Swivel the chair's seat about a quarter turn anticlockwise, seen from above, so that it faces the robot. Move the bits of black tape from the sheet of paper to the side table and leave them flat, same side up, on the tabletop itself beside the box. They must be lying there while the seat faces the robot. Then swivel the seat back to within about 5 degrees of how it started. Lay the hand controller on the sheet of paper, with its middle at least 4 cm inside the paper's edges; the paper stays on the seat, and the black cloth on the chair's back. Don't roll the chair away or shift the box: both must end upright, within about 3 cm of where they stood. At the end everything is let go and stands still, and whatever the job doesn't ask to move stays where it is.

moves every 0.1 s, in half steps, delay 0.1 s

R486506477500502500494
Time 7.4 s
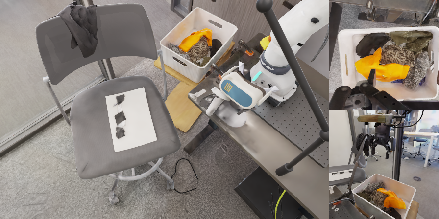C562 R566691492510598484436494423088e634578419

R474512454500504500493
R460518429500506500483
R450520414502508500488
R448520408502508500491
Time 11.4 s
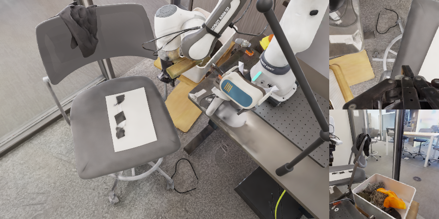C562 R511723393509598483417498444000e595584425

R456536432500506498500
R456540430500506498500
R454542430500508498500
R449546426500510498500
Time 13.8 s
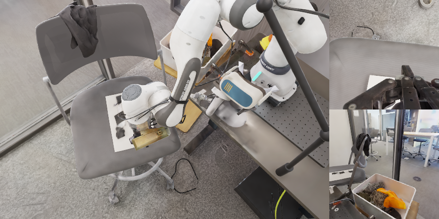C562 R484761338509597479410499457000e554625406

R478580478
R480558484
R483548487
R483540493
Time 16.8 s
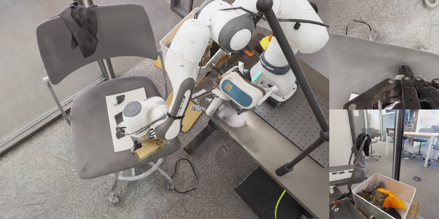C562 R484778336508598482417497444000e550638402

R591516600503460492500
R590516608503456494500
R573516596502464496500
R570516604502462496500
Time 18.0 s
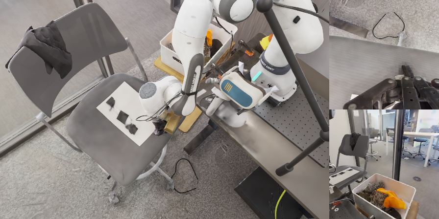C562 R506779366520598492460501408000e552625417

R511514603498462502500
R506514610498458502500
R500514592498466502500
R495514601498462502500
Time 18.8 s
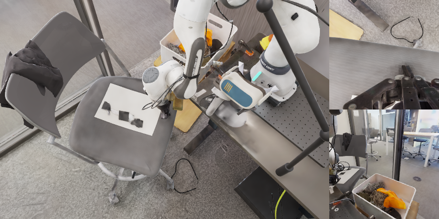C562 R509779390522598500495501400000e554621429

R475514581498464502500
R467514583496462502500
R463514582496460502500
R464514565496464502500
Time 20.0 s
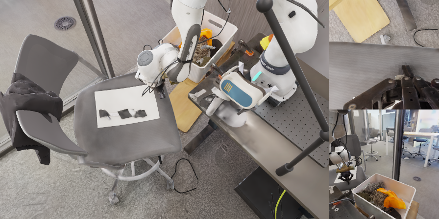C562 R501778416519598510535502406000e555621438

R484516499494488499500
R484516501494488501500
R482516504494488501500
R484516499496490500500
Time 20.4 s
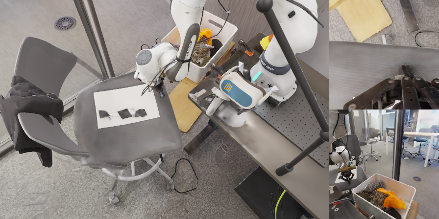C562 R500778418519598510539502408000e555622438

R486516495496492500500
R489516493496494498500
R491516489494496499500
R493516487494496499500
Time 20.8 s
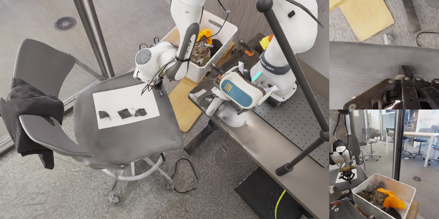C562 R499778420519598511541502409000e555622439

R493516487494496499500
R495516484494496499500
R495516484494496499500
R495516484494498501500
R490492483494504503500
R488468479494508505500
R473432464495520510500
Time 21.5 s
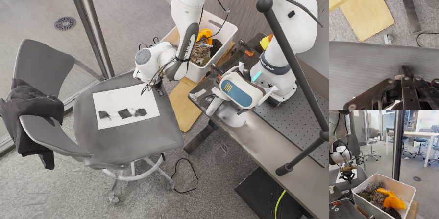C562 R499778420519598511541503409000e555621439

R462396451493532515500
R454390440495534514527
R452396436497532514527
R460416437499530512525
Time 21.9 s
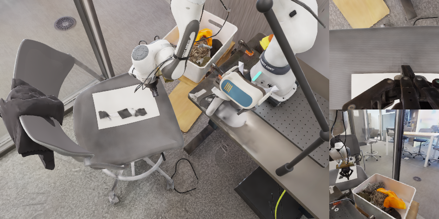C562 R490768412512599506527502404011e557618437

R460438433501528508537
R455452428501528508529
R451460426501526508520
R450466430501524506533
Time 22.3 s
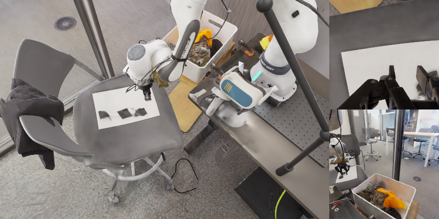C562 R482761401506600504513503401046e558615432

R452472438501522506524
R457478448500520504522
R464484459500518502515
R473488470502516500506
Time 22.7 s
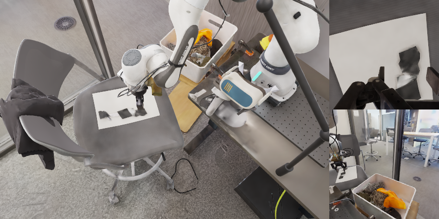C562 R475757392501600503504503400071e557616427

R478490478502514498511
R482490481502512498512
R486490483502510498512
R489490485502508498500
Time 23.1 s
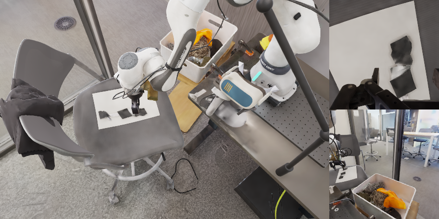C562 R471757388500600503499503400083e556618425

R491490485502508498500
R493490487502508498500
R493490487502508498500
R497492490502506496500
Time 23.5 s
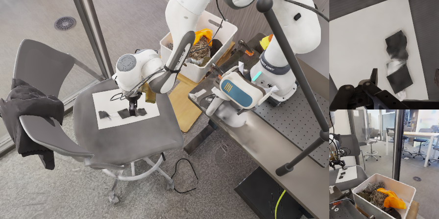C562 R469756386499600503496503400083e555619423

R499492494502504496500
R502492498
R504492500
R506492501
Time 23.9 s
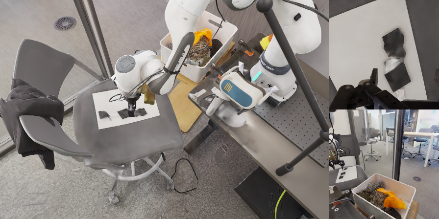C562 R468756385498600503496503400083e555619423

R506492501
R504492500
R502494500
R502496502
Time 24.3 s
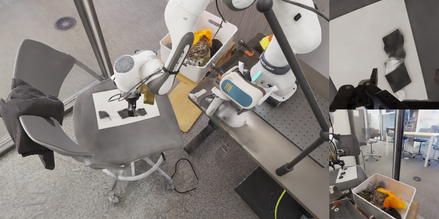C562 R469756385500600504494504400083e555619422

R502496502
R502498504
R502496504
R502496502
R502496502
R502496500
R502496502
R502496502
R502498500
R504498502
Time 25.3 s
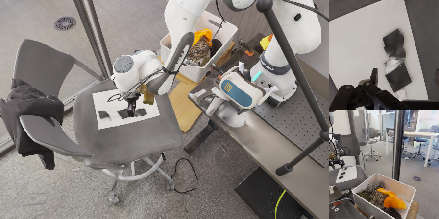C562 R469755385500600504494504400083e555619422

R504500502
R504500502
R504500500
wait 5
R502522502
R504546504
R506570503
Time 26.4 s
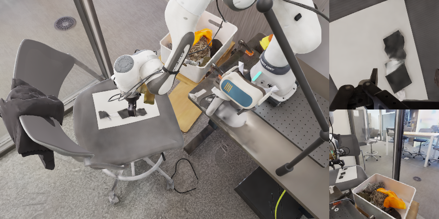C562 R470756386501600505495505400083e555619422

R502584500
R495586494
R491580491
R485562491497502506500
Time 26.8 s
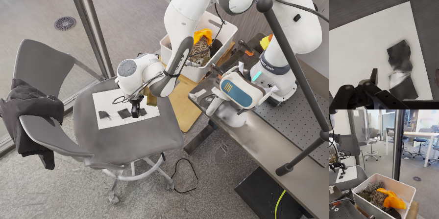C562 R473765387503600504495505400083e553622422

R479552490499502506500
R475544490499502506500
R475542490499502506500
R475542490499500506500
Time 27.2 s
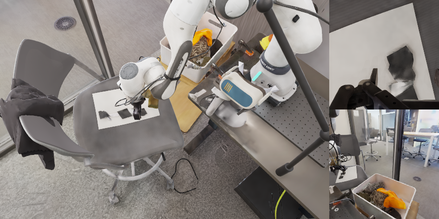C562 R474770388503600504494504400083e552625421

R475538490501500506500
R475538490501500506500
R475538490501500506500
R475540490499500506500
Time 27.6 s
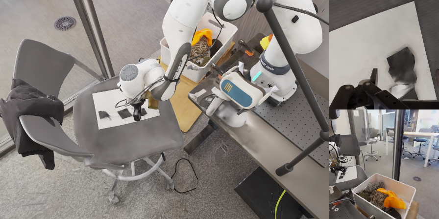C562 R474772388504600504494504400083e551627421

R477536490499502506500
R477532490499502508500
R477526490501500508500
R477524490501500506500
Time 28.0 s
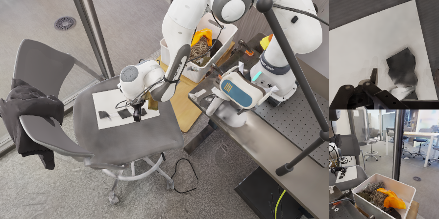C562 R474774388503600504494504400083e550629421

R479522490501502506500
R479522490501502506500
R481520492
R488516495
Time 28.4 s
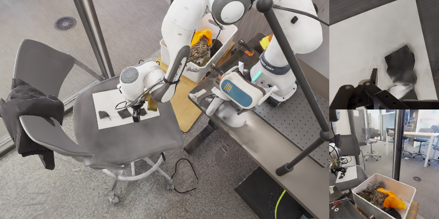C562 R472775387501600504494504400083e550630420

R492510497
R496502500
R498496502
R500494502
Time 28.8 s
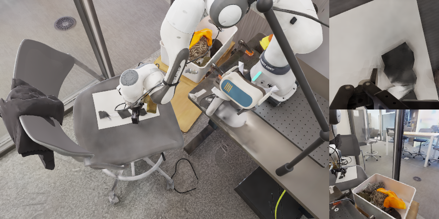C562 R471777386500600504494504400083e549632420

R502494502
R504496502
R504496502
R504496502
R504496502
R504496502
R506496501
R504496502
R504496502
R506496501
R506496501
R506496501
R504496502
hold
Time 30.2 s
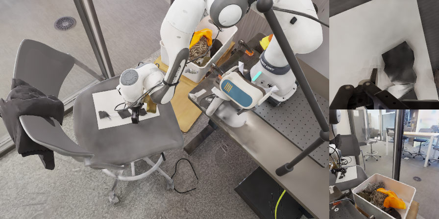C562 R471777386500600504494504400083e549632420

hold
hold
hold
hold
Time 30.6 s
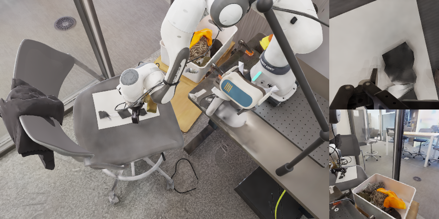C562 R471776386500600504494504400083e549631420

R500502500500500500460
R500502500498500500460
R500502500498500500460
R498500498498500500460
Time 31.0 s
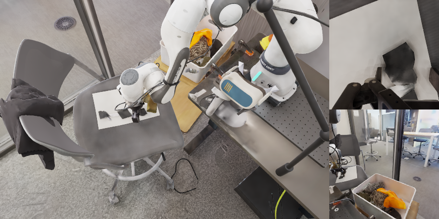C562 R471776386500600504494504400062e549631420

R498500498498500500460
R500502498498500500460
R502504500498500498460
R502504500498500498460
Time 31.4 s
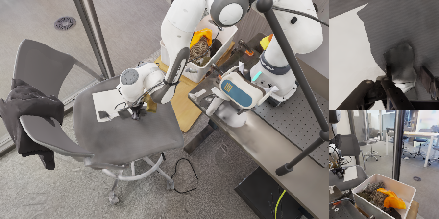C562 R471776386500600504494504400046e549631420

R502504498498500498460
R502504498
R502504498
R502504498
R500504498
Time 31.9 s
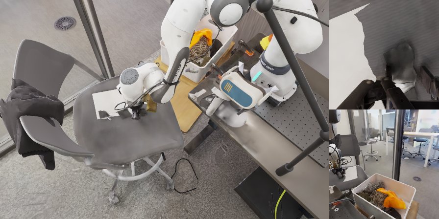C562 R471776387500600504494504400046e549631420

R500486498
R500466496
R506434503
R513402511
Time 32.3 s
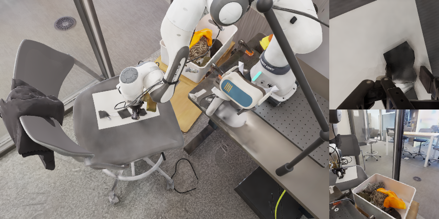C562 R471775386500600502494502400046e550629422

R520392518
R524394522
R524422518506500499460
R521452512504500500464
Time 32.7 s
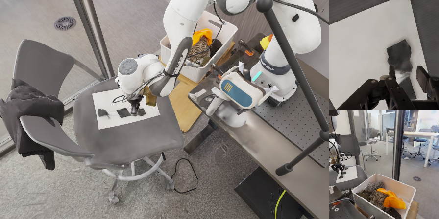C562 R471762388500600502493502400029e553622423

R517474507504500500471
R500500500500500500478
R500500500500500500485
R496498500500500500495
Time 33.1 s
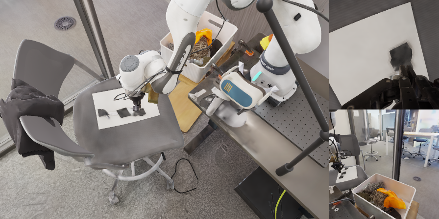C562 R473761389501600502494503400000e555619424

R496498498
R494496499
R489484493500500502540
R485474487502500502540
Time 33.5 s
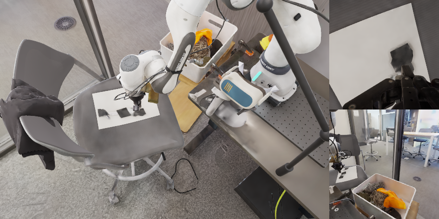C562 R473761389501600502494502400003e555619424

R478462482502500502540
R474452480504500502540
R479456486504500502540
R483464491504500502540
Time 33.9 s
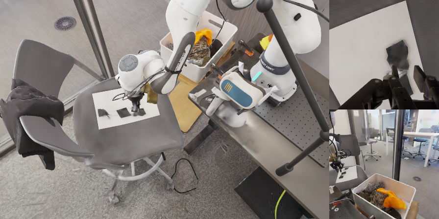C562 R472758387500600502494502400037e555619424

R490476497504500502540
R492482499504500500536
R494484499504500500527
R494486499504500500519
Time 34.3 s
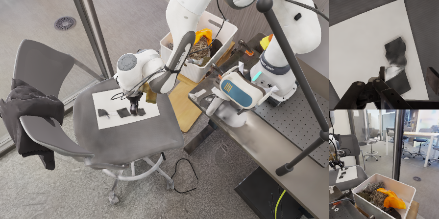C562 R471756386500600502494502400072e556618423

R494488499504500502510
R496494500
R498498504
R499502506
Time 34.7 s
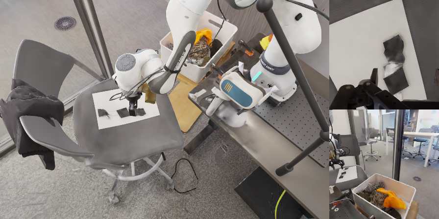C562 R470754385500600503495503400082e556617422

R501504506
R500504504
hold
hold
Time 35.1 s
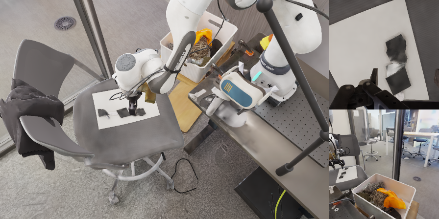C562 R470755387500600504494504400082e556617422

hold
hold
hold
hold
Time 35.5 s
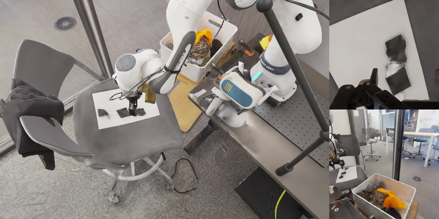C562 R470755386500600504494504400082e556618422

hold
R484514499498498500500
R468528499498494500500
R444548497498490500500
R425564497498486500500
R421570497500484498500
R423574497500484498506
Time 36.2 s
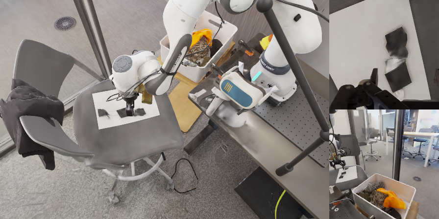C562 R464759387499600503497503400082e553624421

R429570496500486498506
R437562496500486500505
R444554497500488500500
R456542500500490500500
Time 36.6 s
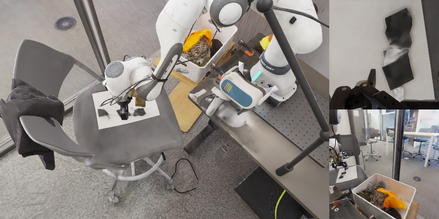C562 R457767386500600503502503400088e549634420

R466536501502492500500
R474534502502494500500
R478532504
R482532504
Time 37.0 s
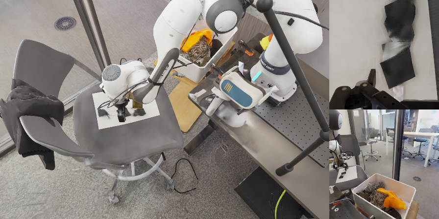C562 R454771385499600503503503400088e547639419

R484528505
R486528505
R487528507
R489528507
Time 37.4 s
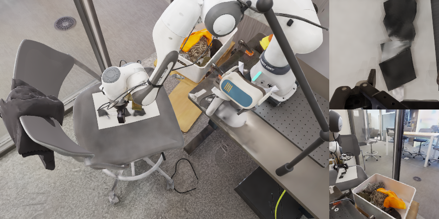C562 R454773385499600503503503400088e547642419

R489522507
R489518507
R488514505
R488512505
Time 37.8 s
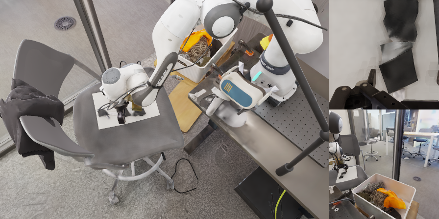C562 R454775385499600503503503400088e546643419

R488512505
R491512507
R494510505
R496506502
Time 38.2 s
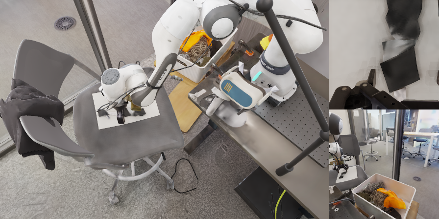C562 R452776386499600504505504400088e546645418

hold
hold
R502496498
R504496498
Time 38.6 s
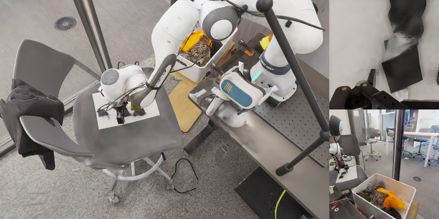C562 R452777386499600504506504400088e546646418

R504496498
R504496498
R504496500
R504496500
R504496500
R504496500
R504496500
R504496500
R504496500
R504498502
R504498502
R504498502
R504498502
R502498502500500498460
R502498502500500498460
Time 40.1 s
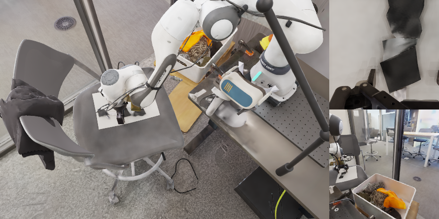C562 R452776386500600504506504400086e546645418

R500500502500502500460
R500500500498500500460
R500502500498500500460
R500504502498500500460
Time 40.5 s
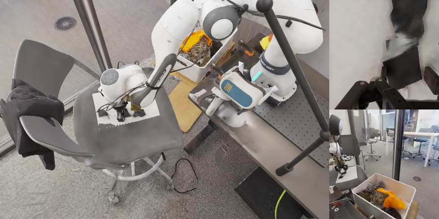C562 R452776386500600504506504400056e546645418

R500504502500500500460
R500504500500500500460
R500502498500500500460
hold
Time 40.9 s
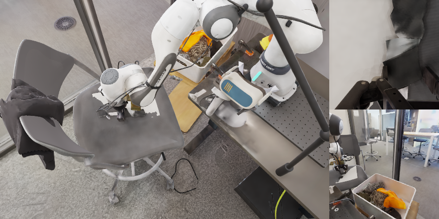C562 R452776386500600504506504400056e546644419

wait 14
R498484500
R498464500
R505432506
R511400513
R518392520
R526394526
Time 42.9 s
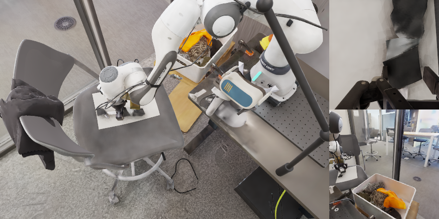C562 R451768386499600503505504400056e547640419

R528424526
R526452520
R521476514
R517486509
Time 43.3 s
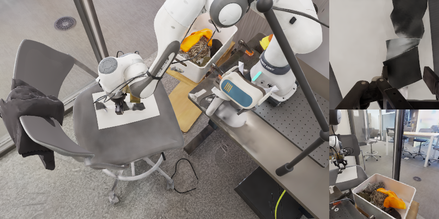C562 R453760388499600504505504400056e549632420

R513488507
R509484507
R505484506
R503486506
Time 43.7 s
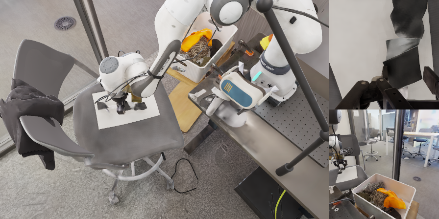C562 R455760388500600504505504400056e549631421

R502490504
hold
hold
R500504498
